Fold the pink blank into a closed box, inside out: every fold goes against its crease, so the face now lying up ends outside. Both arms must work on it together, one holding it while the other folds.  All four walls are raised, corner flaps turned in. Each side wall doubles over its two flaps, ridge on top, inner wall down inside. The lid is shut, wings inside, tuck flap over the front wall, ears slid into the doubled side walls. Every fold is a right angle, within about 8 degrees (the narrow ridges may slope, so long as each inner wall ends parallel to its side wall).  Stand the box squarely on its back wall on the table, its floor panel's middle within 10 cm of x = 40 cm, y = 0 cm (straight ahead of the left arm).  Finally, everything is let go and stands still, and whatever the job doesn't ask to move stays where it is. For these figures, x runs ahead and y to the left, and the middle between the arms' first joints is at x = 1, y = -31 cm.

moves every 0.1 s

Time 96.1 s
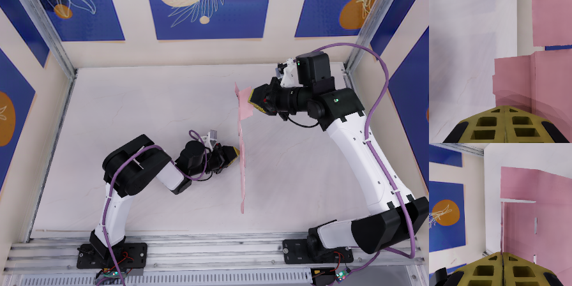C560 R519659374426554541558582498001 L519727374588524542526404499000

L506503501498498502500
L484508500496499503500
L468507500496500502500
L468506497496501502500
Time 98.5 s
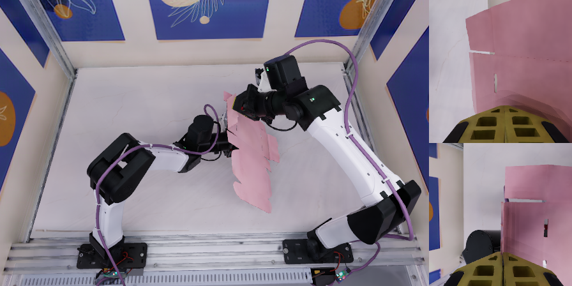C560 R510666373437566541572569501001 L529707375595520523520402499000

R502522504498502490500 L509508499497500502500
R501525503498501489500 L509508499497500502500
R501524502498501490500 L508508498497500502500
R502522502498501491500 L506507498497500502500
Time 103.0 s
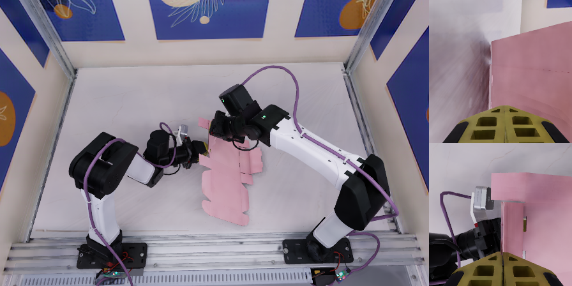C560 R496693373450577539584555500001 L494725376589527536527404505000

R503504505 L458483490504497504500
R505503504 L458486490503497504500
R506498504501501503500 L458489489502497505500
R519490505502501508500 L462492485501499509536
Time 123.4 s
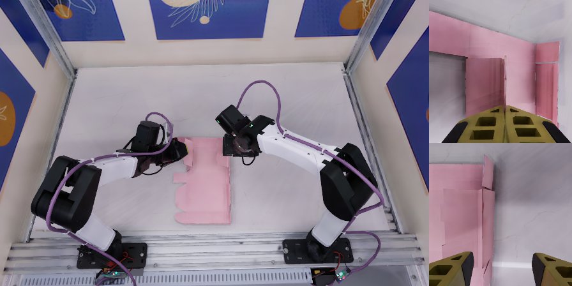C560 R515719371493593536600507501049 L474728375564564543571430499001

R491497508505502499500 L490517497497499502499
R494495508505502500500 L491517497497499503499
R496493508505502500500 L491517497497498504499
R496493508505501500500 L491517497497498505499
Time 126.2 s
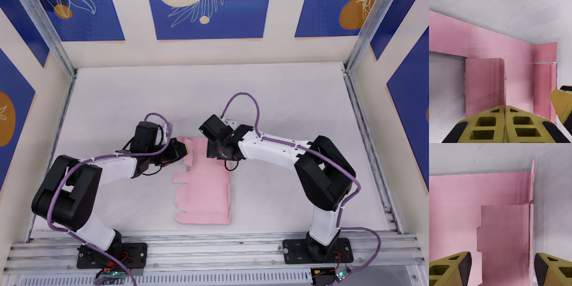C560 R502728375490590543599513497052 L474728375565562543569428499001

R524500495497500489500 L491516497497498505499
R523500494497499489500 L491516497497498505499
R522498495497499487482 L491516497497498505499
R522498496497499486482 L491516497497498505499
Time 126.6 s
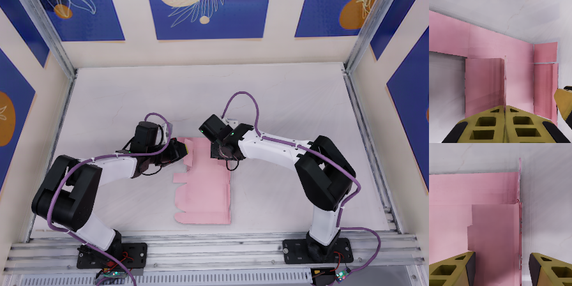C560 R505728375495590543600508497044 L474728375565562543569428499001

R522498496497499485490 L491516497497498505499
R524502496496499483500 L491516497497498505499
R525504494495499481500 L491516497497498505499
R525504493494498481500 L491516497497498505499
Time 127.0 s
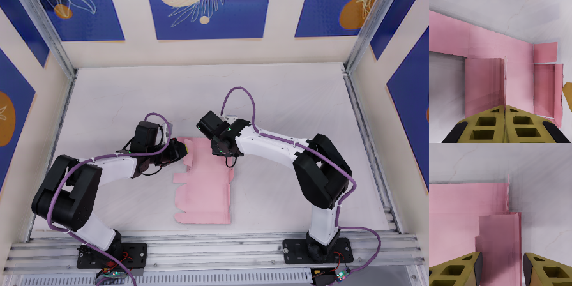C560 R507725377502590544600500496035 L474728375565562543569428499001

R522504492495498484500 L491516497497498505499
R520504490495498488500 L491516497497498505499
R517505490495498490500 L491516497497498505499
R515505490495498492500 L491516497497498505499
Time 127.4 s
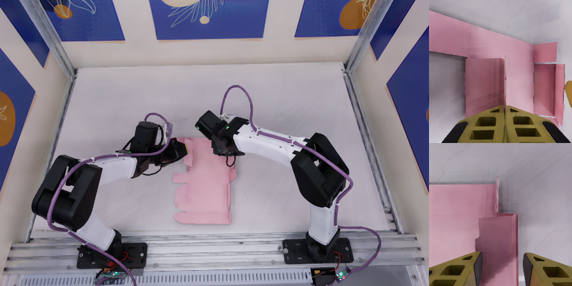C560 R509725377509589544600493495035 L474728375565562543569428499001

R513505490495498492500 L491516497497498505499
R513505491495498493500 L491516497497498505499
R511505492495498494500 L491516497497498505499
R508504494497499495500 L491516497497498505499
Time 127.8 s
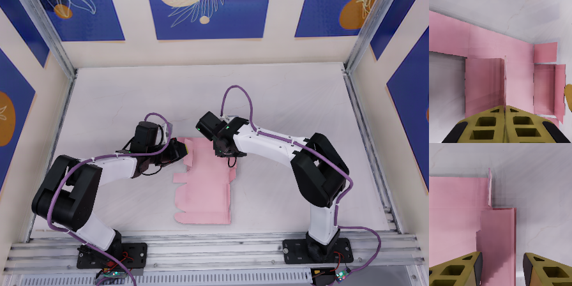C560 R511726375512590542599488497035 L474728375565562543569428499001

R506503496498499497500 L491516497497498505499
R503502498 L491516497497498505499
L491516497497498505499
L491516497497498505499
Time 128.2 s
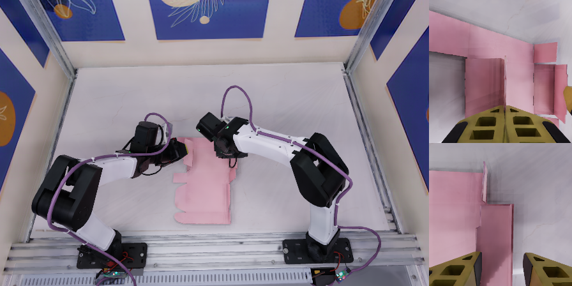C560 R512726375514590541599486498035 L474728375565562543569428499001

L491516497497498505499
R505505497 L491516497497498505499
R508510494 L491516497497498505499
R514511495 L491516497497498505499
R514505499 L491516497497498505499
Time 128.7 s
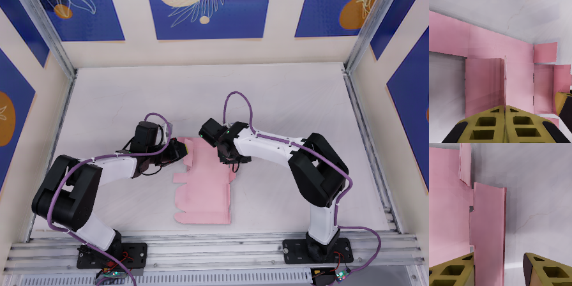C560 R517732371519591536598480500035 L474728375565562543569428499001

R509497506504501505500 L491516497497498505499
R503490510506501507500 L491516497497498505499
R501488512506501508500 L491516497497498505499
R501489510506501507500 L491516497497498505499
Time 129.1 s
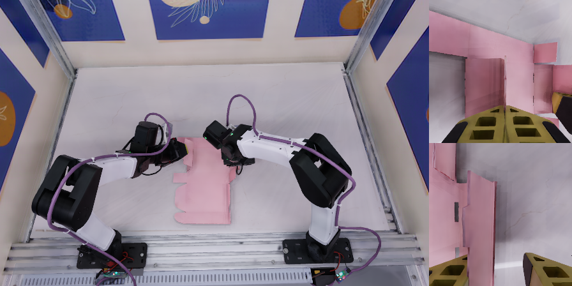C560 R519733370519591536598480500035 L474728375565562543569428499001

R503492509505501507500 L491516497497498505499
R504493508505501507500 L491516497497498505499
R505493508505501507500 L491516497497498505499
R502491508505501507500 L491516497497498505499
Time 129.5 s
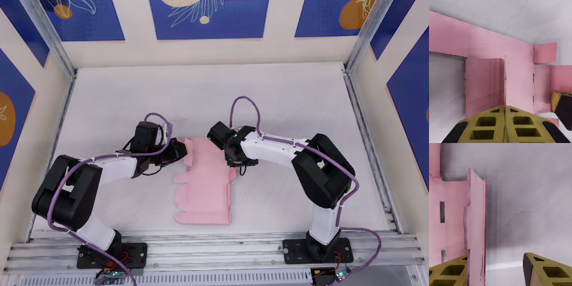C560 R522735370519591536598479500035 L474728375565562543569428499001

R498489509505501507500 L491516497497498505499
R496488509505501507500 L491516497497498505499
R496489508505501507500 L491516497497498505499
R496489508505502507500 L491516497497498505499
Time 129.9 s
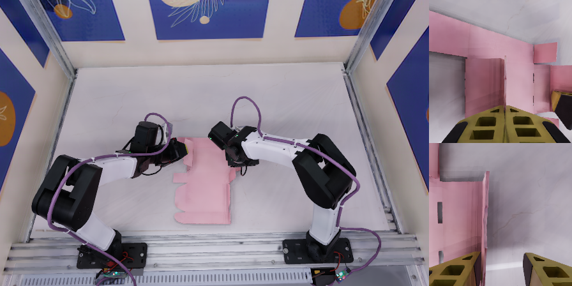C560 R522735371519591537598480500035 L474728375565562543569428499001

R496489508505502507500 L491516497497498505499
R496490507504501506500 L491516497497498505499
R496494505503501505500 L491516497497498505499
R497499501 L491516497497498505499
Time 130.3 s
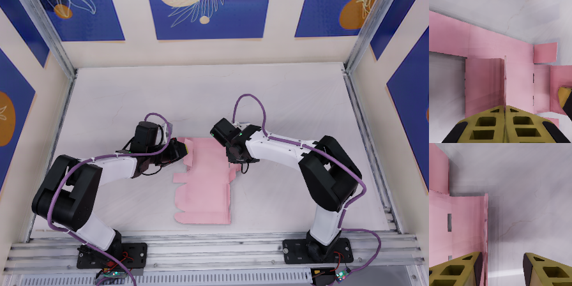C560 R522731373515590541599485498035 L474728375565562543569428499001

R498502499 L491516497497498505499
R499502499 L491516497497498505499
L491516497497498505499
L491516497497498505499
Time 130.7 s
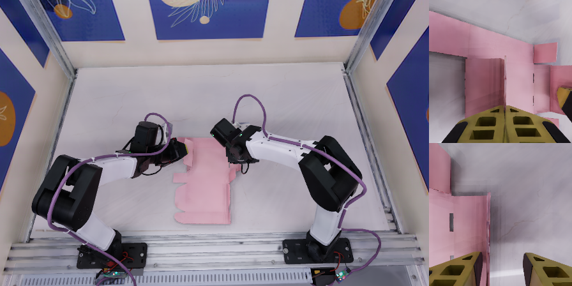C560 R521732373514590541599486498035 L474728375565562543569428499001

L491516497497498505499
L491516497497498505499
R498500500499500500475 L491516497497498505499
R496499501499500500475 L491516497497498505499
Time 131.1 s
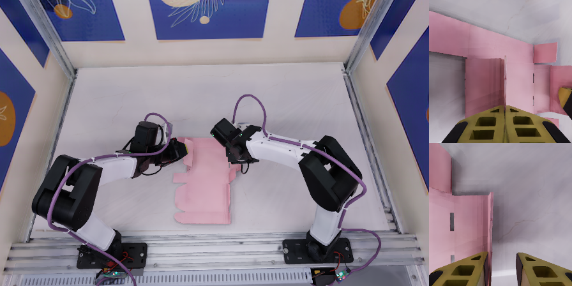C560 R521732373514591540599486498017 L474728375565562543569428499001

R495499502500500501487 L491516497497498505499
R493498503 L491516497497499505499
R492498504 L491516497497499505499
R490498505 L491516497497498505499
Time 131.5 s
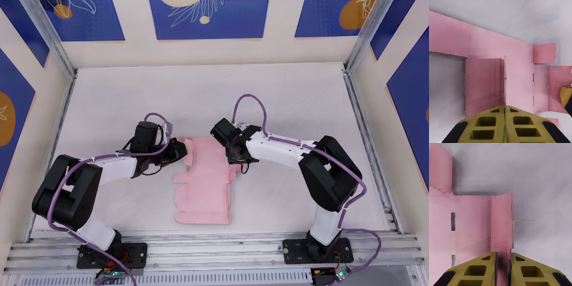C560 R521732373513591540599486499010 L474728375566562543569428499001

R490498505 L491516497497498505499
R492499504 L491516497497498505499
R494502502 L491516497497498505499
R495503501 L491516497497498505499
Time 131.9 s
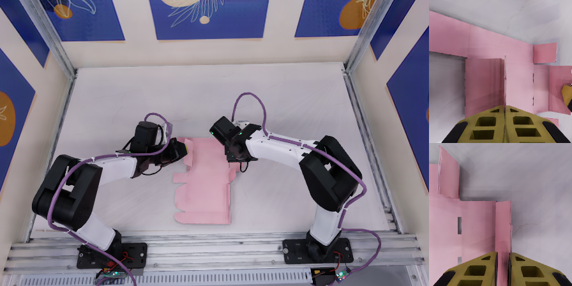C560 R520731374512590541599488498010 L474728375566562543569428499001

R495503501 L491516496497498505499
R495503501 L491516497497498505499
R496504500 L491516497497498505499
R499504498 L491516496497498505499
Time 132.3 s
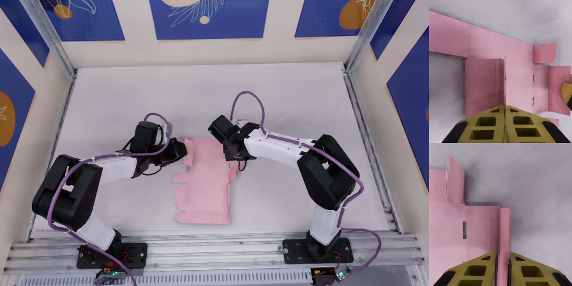C560 R519731375512590542599488498010 L474728375566562543569428499001

R501503497 L491516496497498505499
R501501498 L491516497497498505499
R501501498 L491516497497498505499
R501501498 L491516496497498505499
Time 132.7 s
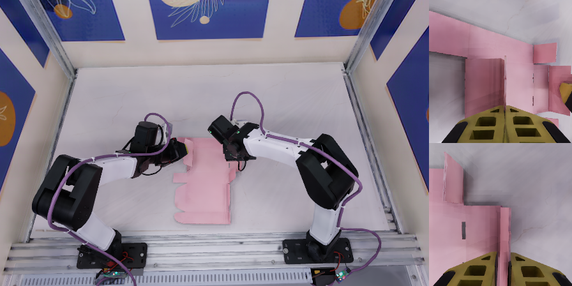C560 R519731375512590541599488497010 L474728375566562543569428499001

R501501498 L491516496497498505499
L491516497497498506499
L491516497497498506499
R500500499499500500490 L491516497497498506499
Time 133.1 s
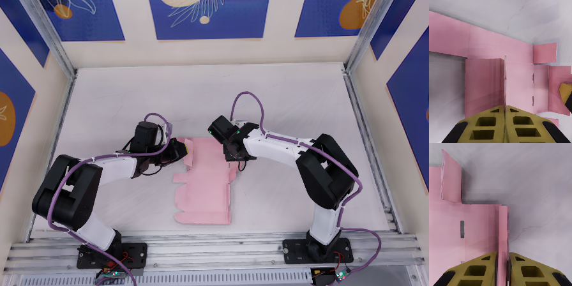C560 R519731375513591541599487498006 L474728375566562543569428499001

R500500499500500500490 L491516497497498506499
L491516497497498506499
L491516496497498506499
L491516496497498505499
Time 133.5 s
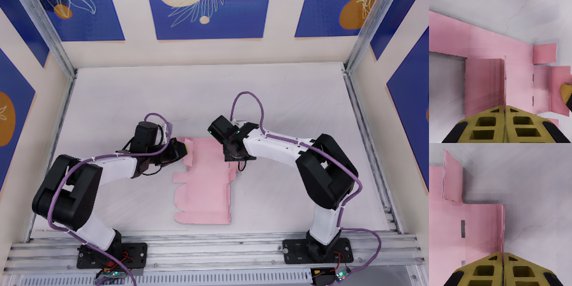C560 R519731374512591540599488498001 L474728376566562543569428499001

L491516496497498505499
L491516496497498505499
L491516496497498506499
L491516496497498506499
L491516496497498506499
L491516496497498506499
L491516496497498506499
L491516496497498506499
L491516496497498506499
L491516496497498506499
L491516496497498506499
L491516496497498506499
L491516496497498506499
L491516496497498506499
R500500500 L494512496497498506499
R500501500500499500500 L497508496497498506499
R500501501500498500500 L500504497497498506499
L502501497497498506499
R508501501500497503500 L501497499497498505499
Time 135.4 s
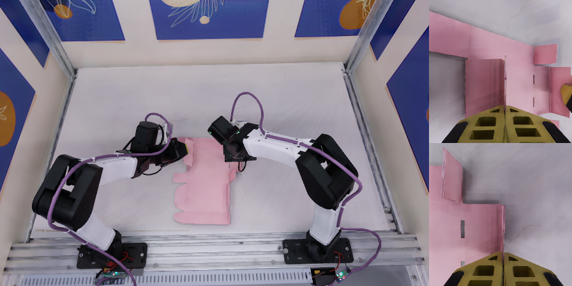C560 R519732374513591540599487497001 L474728376565562543570428499001

R516501501500497507500 L501493499497498504499
R522498501500497510500 L500494498497498503499
R523492503500496513500 L498494499497497503499
R516490505501495509500 L497495499498497502499
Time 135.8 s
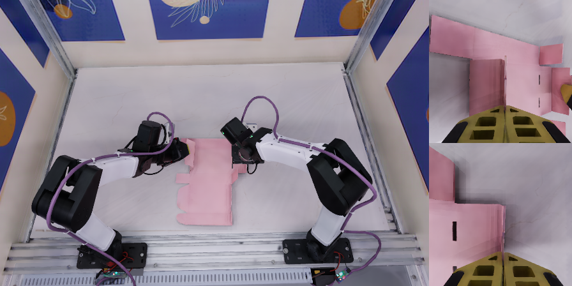C560 R525733373504592540600497496001 L475727375564564542571430499001

R517493506500495508500 L496499499498497502499
R515496505500496508500 L495503499498498502499
R516496504500496509500 L494505498497498502499
R511494503501497509500 L493508498497499502499
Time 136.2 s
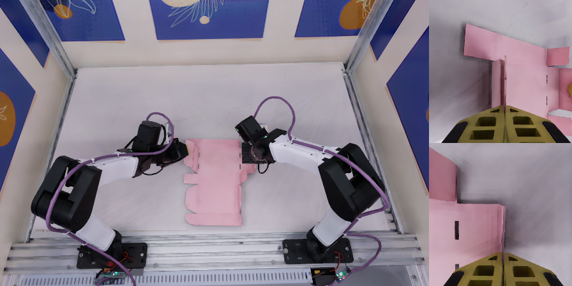C560 R532734372500592538600501497001 L474729374562566542573431501001

R501492505502497510500 L494508500
R495489509503497511500 L495505502
R494488510504497511500 L496502503
R494487511504497511500 L497500504502499497499
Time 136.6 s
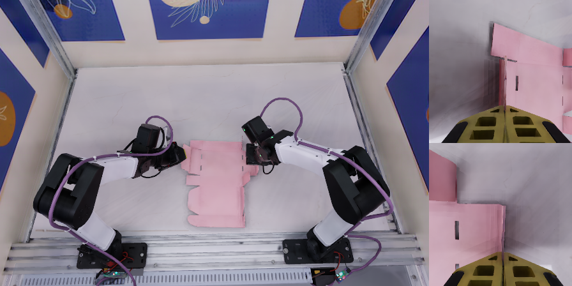C560 R533735371496593536600505497001 L471733373560569540575434503001

R494487512505497510500 L499498505503499496499
R494487513506497509500 L502494507503499496499
R494487513506498507500 L504490508503499496499
R494487513506498507500 L505488509504500496499
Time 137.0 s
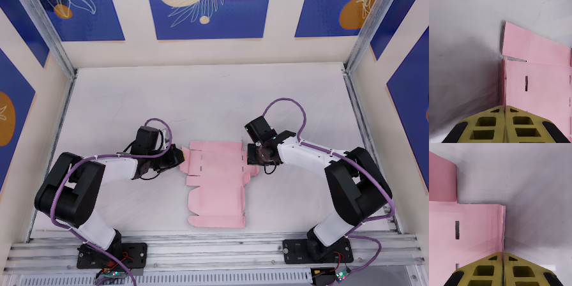C560 R533734371493593536600508498001 L470735373559570540575434503001

R493486513506498506500 L505487508504500496499
R494487512506498506500 L505487508503500496499
R494490510505498504500 L505488507503500495499
R496494507504498503500 L505489506502500496499
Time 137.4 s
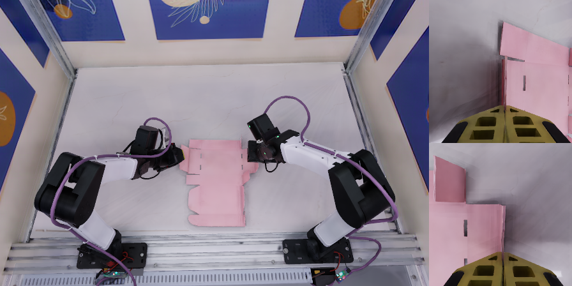C560 R532732373488591539599513499001 L470735374559569542575434503001

R497497505 L506490504502500496499
R498498502 L505492502500501496499
L505493501500501497499
L505494500500501497499
